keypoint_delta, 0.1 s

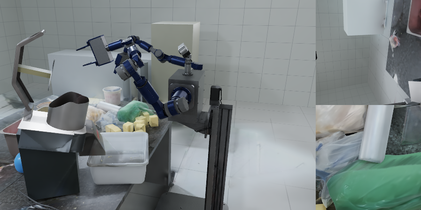R -339 542 2343, -39 90 19, 44 0 90, 86. L -437 290 1604, -91 33 26, 33 94 -5, 86. Base. Head 13 37. Camera 985, 0 34 94, 100 0 0

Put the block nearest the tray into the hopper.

R500500500 L494513511508512497497507497 B500500500 E500500
